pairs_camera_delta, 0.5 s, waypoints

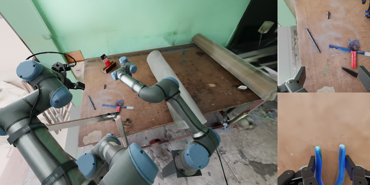R -86 -100 1250, 17 64 75, 10 -77 64, 52. L -384 -18 696, 0 19 98, 99 -10 2, 88. Camera 923, -3 -64 -77

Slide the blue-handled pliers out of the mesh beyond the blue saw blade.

R: position x=-138 y=+80 z=-67 grip=-40
